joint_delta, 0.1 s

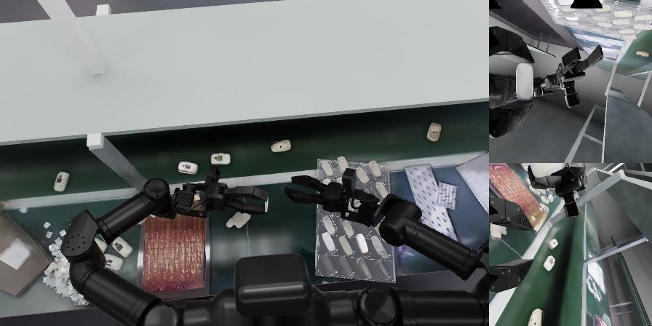R joints 95 -82 -71 -139 -90 6 14, 372 -131 211, 44 82 -37, 71 -57 -41, 51. L joints 104 121 84 -108 170 52 -11, 301 -34 300, -24 -97 9, 29 2 96, 66. Camera 77 42 1265, 35 -2 -94, -9 -100 -1

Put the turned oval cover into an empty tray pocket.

R498526525460564420597501 L500500500500500500500496
